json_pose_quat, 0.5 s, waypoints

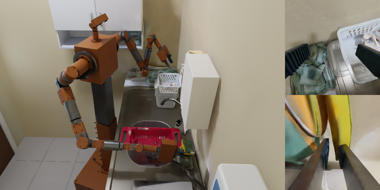R 728 -316 268, 95 29 -13, 12 3 99, 14. L 412 512 428, 58 0 -81, 0 -100 0, 88. Camera 785 -1243 1306, -28 78 -56, 94 34 0
{"right": {"position": [0.728, -0.316, 0.268], "rotation": [0.392, 0.450, 0.600, 0.532], "gripper": 0.014}, "left": {"position": [0.412, 0.512, 0.428], "rotation": [0.002, -0.952, 0.001, -0.306], "gripper": 0.088}}

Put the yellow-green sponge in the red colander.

{"right": {"position": [0.723, -0.317, 0.276], "rotation": [0.392, 0.450, 0.600, 0.533], "gripper": 0.000}}
